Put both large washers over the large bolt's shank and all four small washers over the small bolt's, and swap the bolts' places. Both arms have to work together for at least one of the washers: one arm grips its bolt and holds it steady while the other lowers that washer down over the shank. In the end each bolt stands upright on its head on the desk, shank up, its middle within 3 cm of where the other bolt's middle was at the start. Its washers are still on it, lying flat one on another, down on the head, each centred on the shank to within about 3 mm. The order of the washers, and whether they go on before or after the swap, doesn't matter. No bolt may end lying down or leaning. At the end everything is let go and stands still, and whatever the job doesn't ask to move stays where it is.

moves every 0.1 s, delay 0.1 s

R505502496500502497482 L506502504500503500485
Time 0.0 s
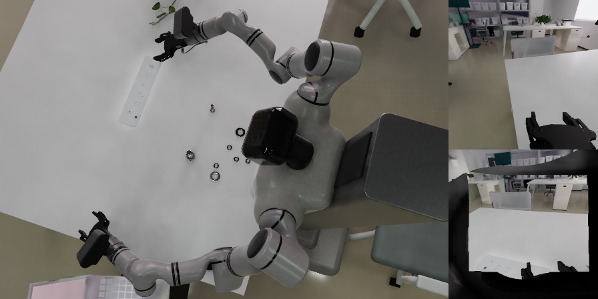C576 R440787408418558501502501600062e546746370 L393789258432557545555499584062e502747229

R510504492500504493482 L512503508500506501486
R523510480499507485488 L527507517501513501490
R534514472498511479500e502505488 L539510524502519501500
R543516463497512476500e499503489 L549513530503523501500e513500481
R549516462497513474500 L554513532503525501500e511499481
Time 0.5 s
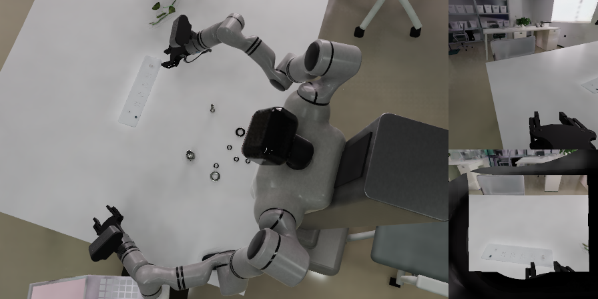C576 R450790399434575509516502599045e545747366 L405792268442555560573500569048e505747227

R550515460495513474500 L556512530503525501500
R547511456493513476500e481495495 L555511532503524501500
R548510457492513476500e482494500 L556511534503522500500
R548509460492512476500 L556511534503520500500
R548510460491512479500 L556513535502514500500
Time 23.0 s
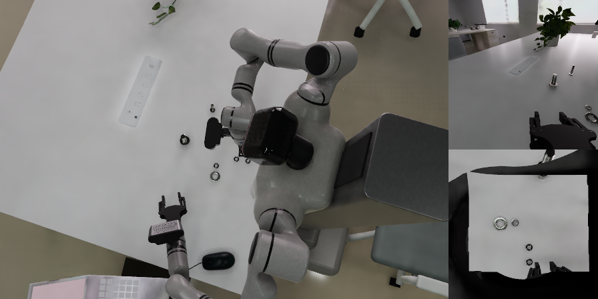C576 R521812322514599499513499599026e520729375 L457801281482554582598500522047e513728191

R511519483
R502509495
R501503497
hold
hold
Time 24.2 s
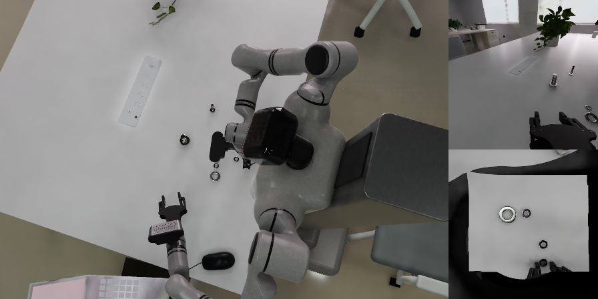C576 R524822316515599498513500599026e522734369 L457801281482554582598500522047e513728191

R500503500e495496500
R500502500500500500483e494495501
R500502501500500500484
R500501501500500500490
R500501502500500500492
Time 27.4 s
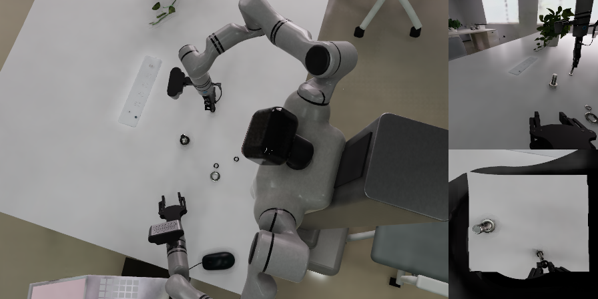C576 R491809365515599497513500599018e523714392 L457801281482554582598500522047e513728191

hold
R500505500
R500510500
R501515499
R501518499
R501514499
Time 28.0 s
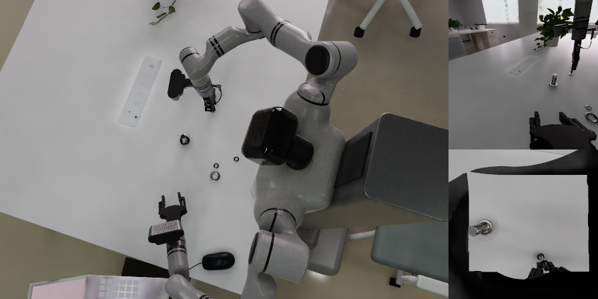C576 R491814365515599498513500599018e523716391 L457801281482554582598500522047e513728191

R500510499
R499496499500500500514
R500485499500500500508
R499472500500500500505
R499466502
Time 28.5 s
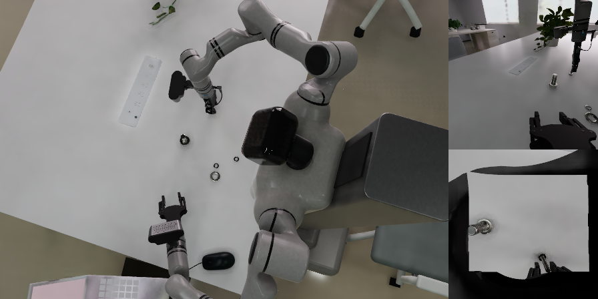C576 R492812364516599497513501599026e523716391 L457801281482554582598500522047e513728191

R501476496
R505490489
R514497470500499501500
R521499455501499502500
R527500443e496521483
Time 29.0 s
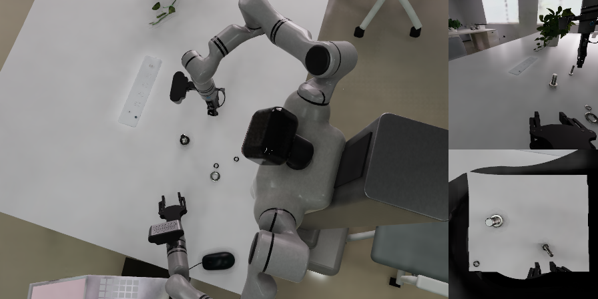C576 R495805356514599498514500599026e522714391 L457801281482554582598500522047e513728191

R529500442500498502500e494524476
R530507438
R530515439500498501500
R524525446500498502500
R521531452499498502500
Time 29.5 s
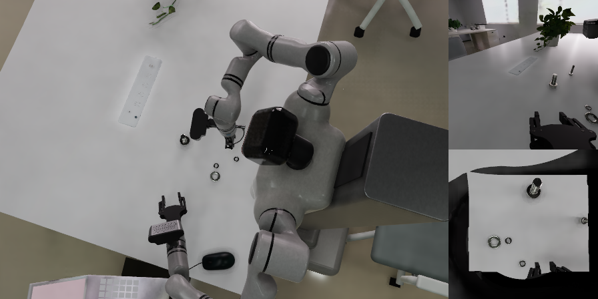C576 R510810328512599499514499599026e519725378 L457801281482554582598500522047e513728191

R513526471
R507517484
R501508496
R501502497
hold
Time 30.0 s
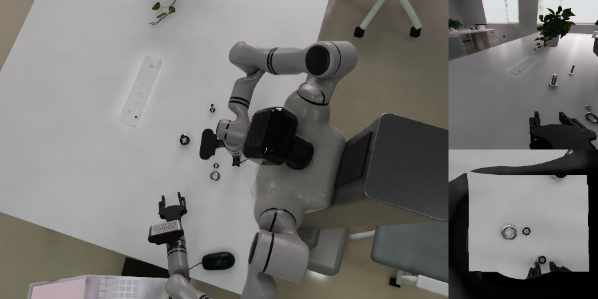C576 R514819318510599499513500599026e520732369 L457801281482554582598500522047e513728191

hold
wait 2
R498503501
R497507501
R498508500
R500508499
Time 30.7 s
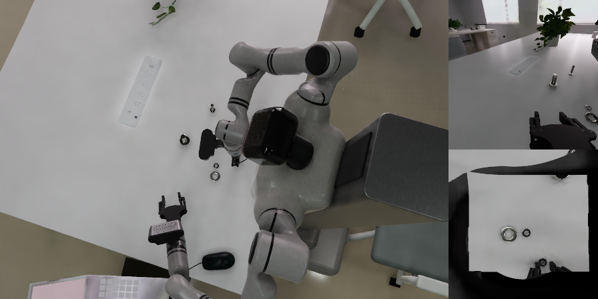C576 R514821318510599499513500599026e520733369 L457801281482554582598500522047e513728191

R500505499
R500503500e494494501
R500502500500500500484e493493501
R500502501500500500484
R500501502500500500490
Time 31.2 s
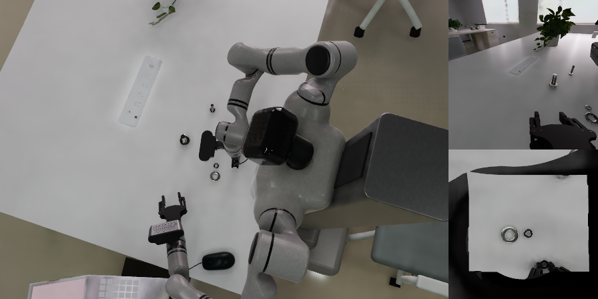C576 R514823317510599498513500599019e519732368 L457801281482554582598500522047e513728191

R500500502500500500492
R498491505500500500492
R497482508501500500492e491487509
R488466525e491476524
R480454541
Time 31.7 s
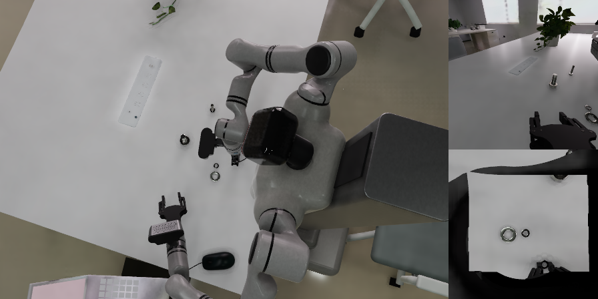C576 R513816320511599497512501599018e518727374 L457801281482554582598500522047e513728191

R471465560
R470480566
R469492569
R470497567
R474499558
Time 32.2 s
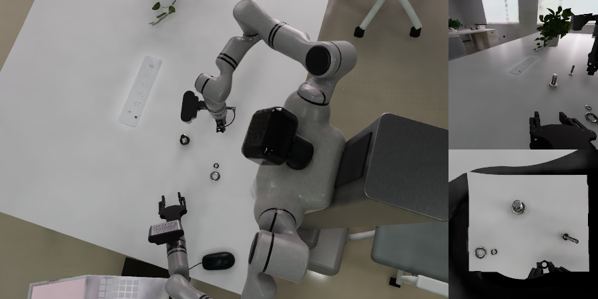C576 R499806348510599499511500599018e520715389 L457801281482554582598500522047e513728191

R478499550e512493513
R487499530e508498507
R496500515
R499502504
R499504502
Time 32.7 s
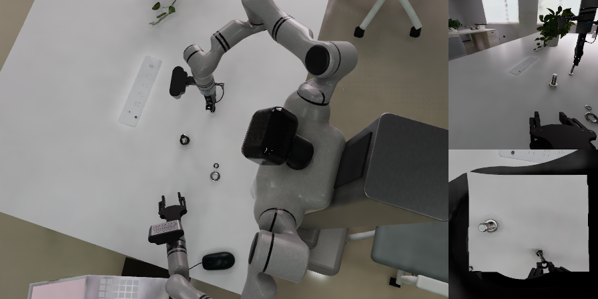C576 R491806365510599499513500599018e524712395 L457801281482554582598500522047e513728191

R500503500
hold
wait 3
R501502500
R501503500
R501504500
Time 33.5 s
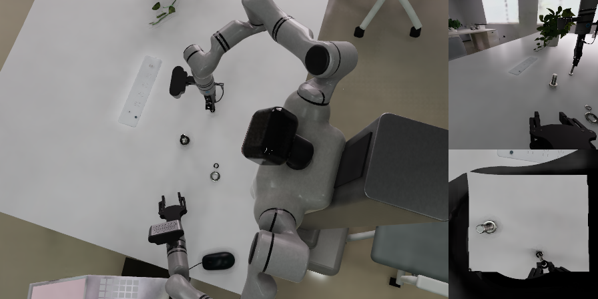C576 R491808365510599499513500599018e525712394 L457801281482554582598500522047e513728191

R500504500
R500505500
R500503500
hold
hold
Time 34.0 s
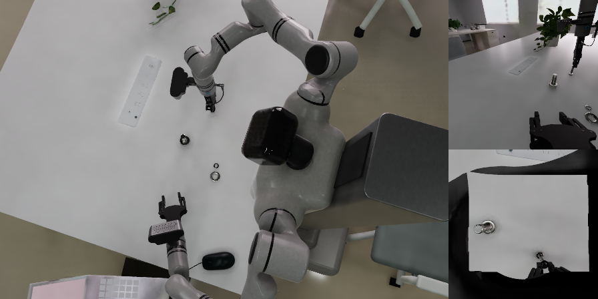C576 R491809365510599499513500599018e525714394 L457801281482554582598500522047e513728191

hold
R500505500
R500511500
R500516500
R500517499
R501514499
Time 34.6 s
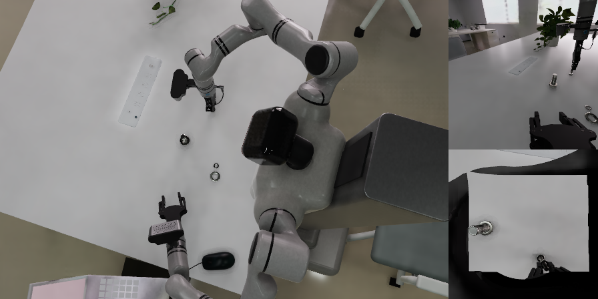C576 R491814365510599499513500599018e525715393 L457801281482554582598500522047e513728191

R501510499
R500496499500500500514
R500484499500500500508
R499472500500500500505
R498466502
